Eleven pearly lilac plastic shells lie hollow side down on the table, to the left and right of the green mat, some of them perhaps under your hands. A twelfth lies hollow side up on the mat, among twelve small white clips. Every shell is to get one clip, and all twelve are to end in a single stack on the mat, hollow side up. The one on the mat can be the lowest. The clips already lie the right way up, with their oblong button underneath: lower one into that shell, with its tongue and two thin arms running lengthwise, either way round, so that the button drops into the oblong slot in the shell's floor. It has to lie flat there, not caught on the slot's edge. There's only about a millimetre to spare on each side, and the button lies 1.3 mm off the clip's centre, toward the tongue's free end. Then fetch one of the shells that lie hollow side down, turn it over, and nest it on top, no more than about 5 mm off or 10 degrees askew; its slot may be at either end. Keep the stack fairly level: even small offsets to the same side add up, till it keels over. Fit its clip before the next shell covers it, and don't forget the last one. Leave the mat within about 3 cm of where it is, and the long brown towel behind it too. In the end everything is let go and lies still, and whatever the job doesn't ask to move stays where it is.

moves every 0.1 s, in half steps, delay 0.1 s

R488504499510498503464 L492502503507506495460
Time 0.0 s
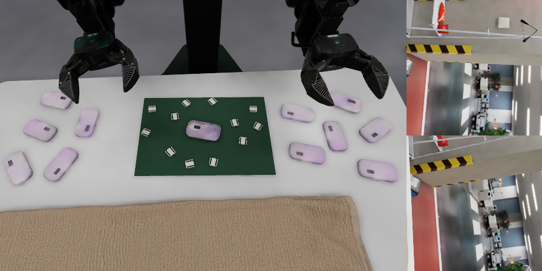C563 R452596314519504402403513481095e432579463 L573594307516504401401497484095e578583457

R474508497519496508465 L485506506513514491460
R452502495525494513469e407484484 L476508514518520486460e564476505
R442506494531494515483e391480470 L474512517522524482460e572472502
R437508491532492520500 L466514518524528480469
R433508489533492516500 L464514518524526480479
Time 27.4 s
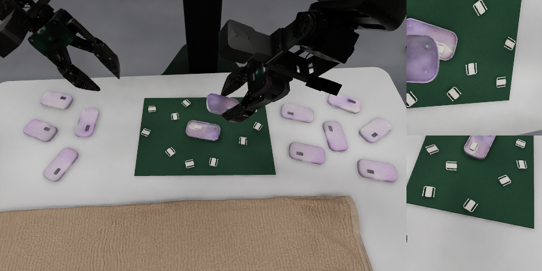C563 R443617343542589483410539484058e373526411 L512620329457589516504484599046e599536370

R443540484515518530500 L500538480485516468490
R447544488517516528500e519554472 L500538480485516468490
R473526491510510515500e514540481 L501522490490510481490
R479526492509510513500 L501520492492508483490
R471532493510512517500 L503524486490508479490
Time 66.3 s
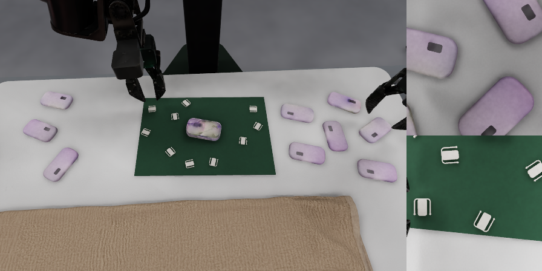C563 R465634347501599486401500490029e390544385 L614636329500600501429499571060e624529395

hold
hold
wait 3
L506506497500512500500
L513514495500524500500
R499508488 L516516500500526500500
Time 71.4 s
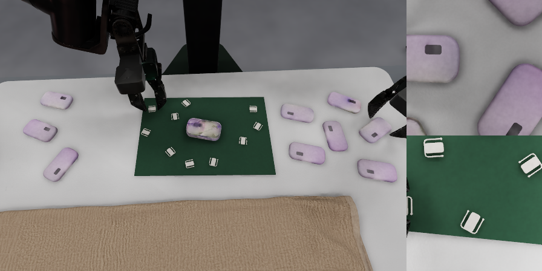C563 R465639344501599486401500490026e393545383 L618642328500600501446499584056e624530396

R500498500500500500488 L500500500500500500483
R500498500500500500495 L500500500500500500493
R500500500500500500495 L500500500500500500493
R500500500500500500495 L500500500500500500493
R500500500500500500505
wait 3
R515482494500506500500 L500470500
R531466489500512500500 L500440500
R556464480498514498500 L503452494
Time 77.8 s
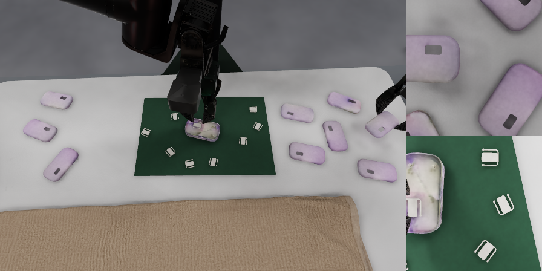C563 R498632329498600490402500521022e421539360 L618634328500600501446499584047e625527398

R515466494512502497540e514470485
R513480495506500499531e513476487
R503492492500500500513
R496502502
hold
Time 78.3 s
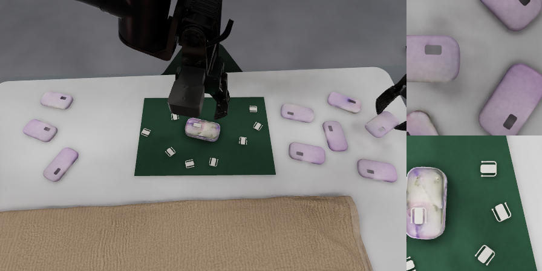C563 R500627328499600495402500522061e421535359 L618634328500600501446499584047e626527398

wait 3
R500494502497496494500 L494484501501498508490
R502488502494490485500 L486468502502496518490
R500480500488488477500 L467454505501496526490
R498472500487486472500 L453452507503496528490
R496478504490490481500 L459464506502498520490
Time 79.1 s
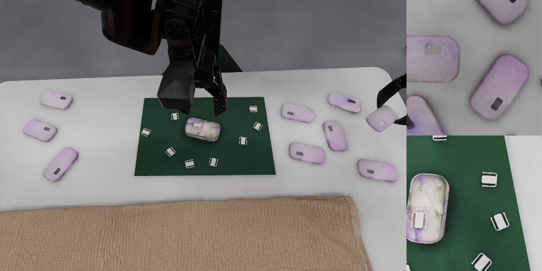C563 R500624328516598489402518513061e412534362 L611626330483598503445488582046e627525401

R496480504492492483500 L455470505502498518490
R501474506490488479500 L440468512503496525490
R495476506490490481500 L443468508504496523490
R495476508490490481500 L443470510502498522490
R495474508490488479500 L434470513503498525490
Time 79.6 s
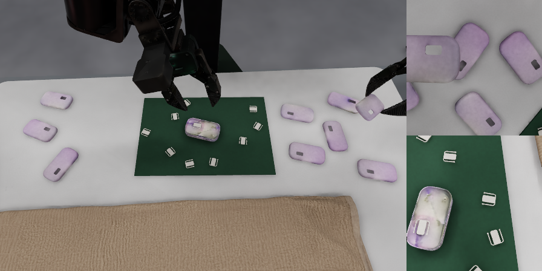C563 R500618330533593483406534503061e401532369 L598619332466594505445476580046e628523404

R493478507490490481500 L440474512504498523490
R493478507490490481500 L438478514504498523490
R493476511490488477500 L434478517503496525490
R491478507490490481500 L440480514504496523490
R489480509490490481500 L440482514504498523490
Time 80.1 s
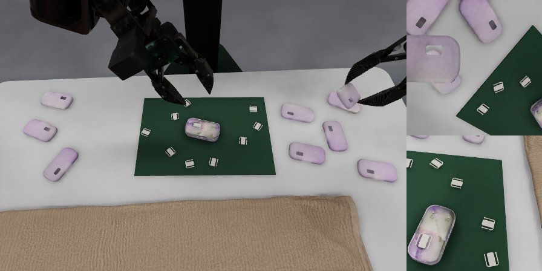C563 R498613331551583479414550490061e391530377 L582612335447585506449463578046e629523405

R495476513490488479500 L434480515503498525490
R489482509492490481500 L440482516504498523490
R493480509490490481500 L440484514504496523490
R491478511488490479500 L432482515505496525490
R491480513490490481500 L438484516506498521490
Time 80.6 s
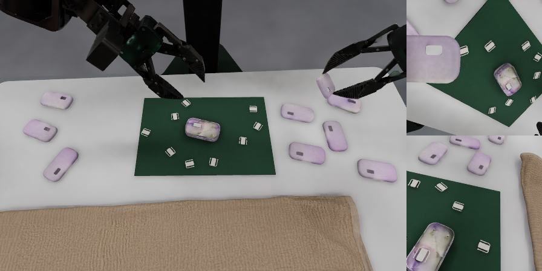C563 R497606334569569478427564476061e384529386 L566607338430571507456450575046e629524406

R491482513492490481500 L438486516504498521490
R493480513490488479500 L430482515503498525490e499520506
R491484511490490481500e485506531 L436486517504498523490e499522506
R489486511490492481500e487508531 L434486515503496525490
R491482511490490479500 L430486517505496527490
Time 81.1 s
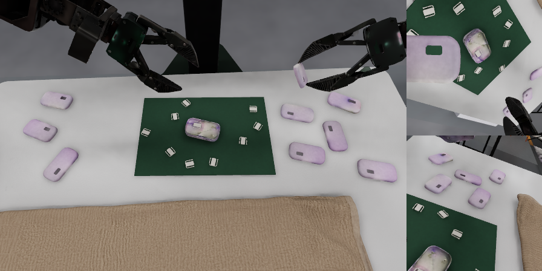C563 R496601338582553480444574464061e379528393 L550602341417556506464441572046e629527407

R491484509492492481500 L436488517506498523490
R491484507490492481500 L434490517506498523490
R493482513490490479500 L430488519505498525490
R493488513492490483500 L435492521506498523490
R497488512492490483500 L436492519506498523490
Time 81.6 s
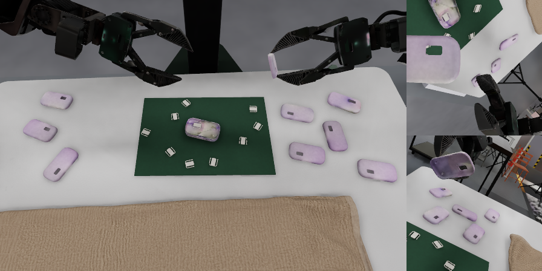C563 R495596341592535485462579452061e378529397 L534598344407538505476432569046e628531406

R499484512490490479500 L430490519505498525490
R499488512490492481500 L434492519506498523490
R506490515490490481500 L434492519506498523490
R513490513490490481500 L432492517506498523490
R513494511492492483500 L436494517506498521490
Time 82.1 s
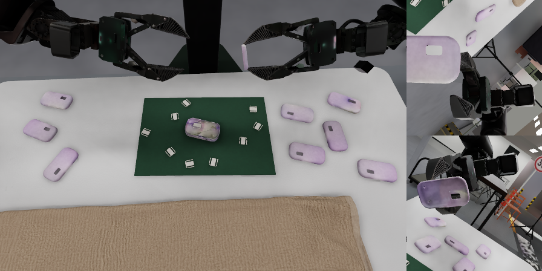C563 R496590344598516492482579442061e378532397 L518594346402518503488427567046e626537404

R509498507497494490500 L462498514505498513490
R510502503497494492500 L469500511503498510490
R510500501495494489500 L467498507503498512490
R510502501495496491500 L465498508505500513490
R508504501497498494500 L475502507503500510490
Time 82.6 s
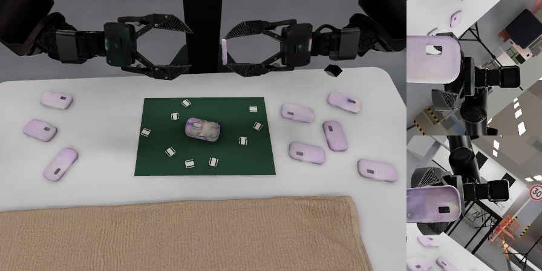C563 R498589345600506496493578438061e380536395 L509593348400508502495424565046e623542402

R508502501497496494500 L479500506503500508490e490524503
R506504501498496496500 L483502506503498506490e491522505
R506502501498498496500 L484500502501498506490
R506502501496498496500 L484500502501500506490
R506502503496498496500 L482498502501500506490
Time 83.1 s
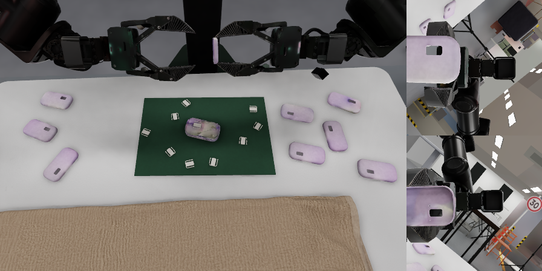C563 R500589346600501499498577436061e382538393 L505592349400502501499424564046e621546402

R504502500 L488500503
L494502503
hold
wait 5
R508498499
R516496498
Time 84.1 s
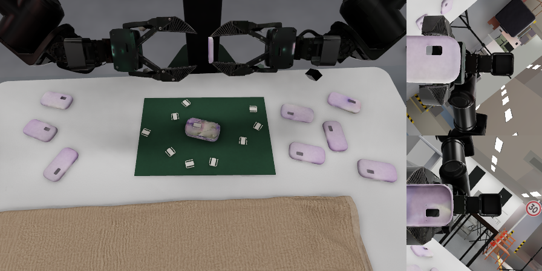C563 R501590346600500499499576436061e383539392 L503592349400500501500423564046e620547401

R519494496
R517492496500498498500
R514492498
R513496495
R515498496
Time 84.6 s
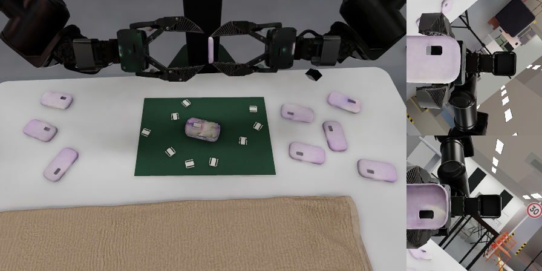C563 R505589345600500500500577436061e384540391 L503592349400500501500423564046e620547401

R510498497
R504496498
R500496498
R500496498500502498478
R500496498500502498478
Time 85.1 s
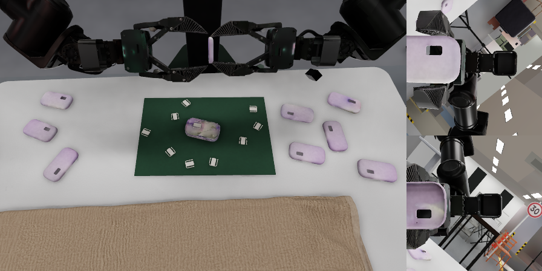C563 R506589345600500500500576436057e385541390 L503592349400500501500423564046e620547401

R500498500502500500482
R500496498500500500492
R500498498500500500493
R500498498500500500493
hold
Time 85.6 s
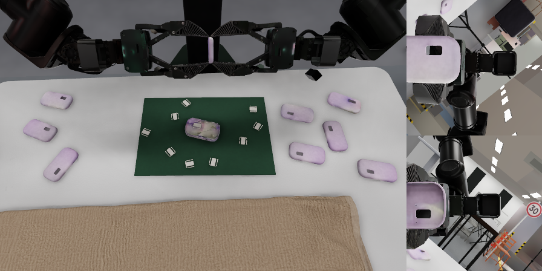C563 R506589345600500500500577436046e385541390 L503592349400500501500423564046e620547401

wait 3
L500500500500500500514
L500500500500500500514
L500500500500500500512
L500498500500500500505
R500502504
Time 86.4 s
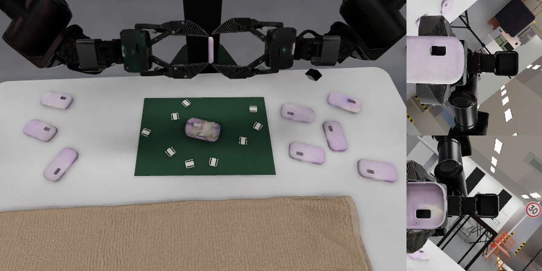C563 R506588345600500500500577436046e385540390 L503592349400500501500423564059e620547401

R500502504
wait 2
R492504501497498510490 L510500499497502494500
R484506500494494517490 L520502498494504485500
R475506493491492527490 L533500495486508476500
R471510489488490533490 L541498494483510472500
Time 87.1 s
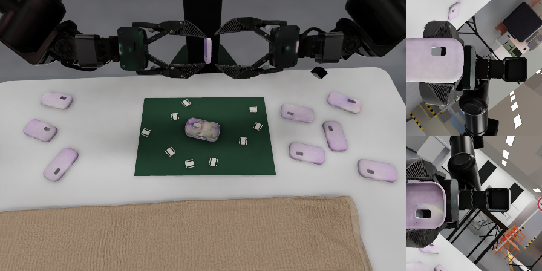C563 R503591346599512503493575434046e384537390 L507594350401510504495426567059e622543402

R472514483486488535490 L549496489483510470500
R474520479486488535490 L551500489483510470500
R476524477488490535490 L552502487483510470470
R480528476488490535490 L551504489483510470470
R485530474486488537490 L550506487483510470476
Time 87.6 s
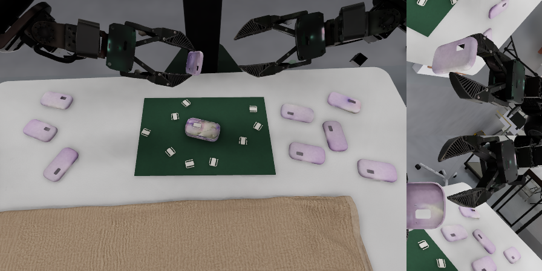C563 R496598342590543510478563426046e384529386 L520596349408538510483439577039e626534403

R487532474486488537490 L548508485483510470490
R488532477488490535490e526492463 L548512483483510472500
R488534479488490535490e530496461 L548514483483512472500
R492532477488488535490 L546516485483512470500
R495532475488488535490 L542518484483510470500
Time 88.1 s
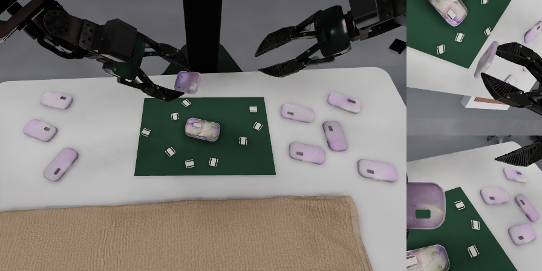C563 R492608337569571513468546417046e391526376 L533601346423563511477456587029e627530402

R494534477488488535490 L538522484485510470500
R492538481488488537490 L538526484485512470500
R494538481488488537490 L534528485485512472500
R496538481488488535490 L532530487485512472500
R496540481488488535490 L530536487485512470500
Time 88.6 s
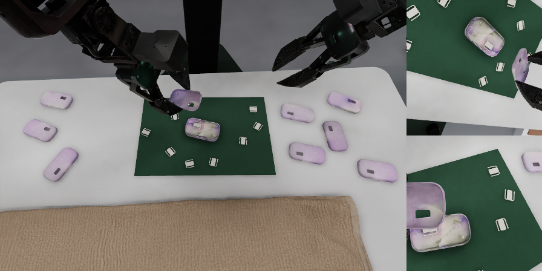C563 R490618333542590510466526410046e404524365 L544609341444583507475475594029e626528399

R496540483488488537490 L526538487485512470500e488514481
R499522490494494521490 L511522495492508483500e491514489
R500520496496494518490e542510482 L502522500495506487500
R491526489493494523490e550512481 L511528495492506483500
R504524496494492521490 L508530497492508483500
